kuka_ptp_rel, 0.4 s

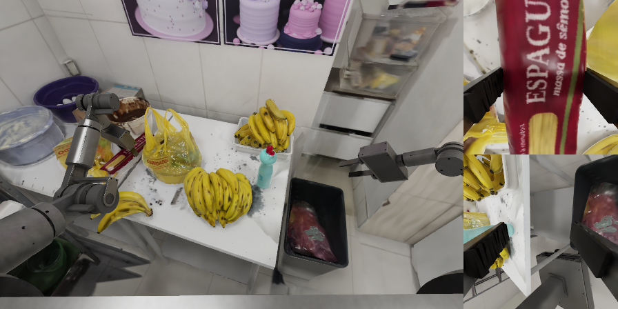R joints 112 -30 60 102 71 -55 -123, 581 -450 131, 36 59 -72, -18 -71 -68, 65. L joints 32 85 -100 -53 8 102 25, 734 456 79, 17 -11 -98, -49 -87 1, 73. Torso joints 153. Base. Camera 61 -1 807, 66 0 -75, -1 -100 0

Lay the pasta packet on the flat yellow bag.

R: GRIP(64.0)
L: PTP_REL {A1 -0.91, A2 0.38, A3 0.40, A4 -2.73, A5 0.24, A6 3.61, A7 0.00}
L: GRIP(63.0)
